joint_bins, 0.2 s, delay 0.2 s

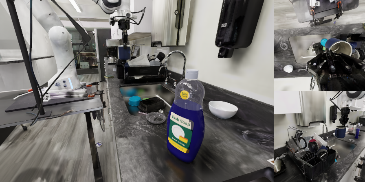R joints 1 -26 -12 -144 -6 118 4, 394 -84 464, 0 0 -100, 22 97 0, 6. Camera 89 -971 464, 39 86 -33, 91 -41 0

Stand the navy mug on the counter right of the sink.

119 137 111 130 124 137 110 1
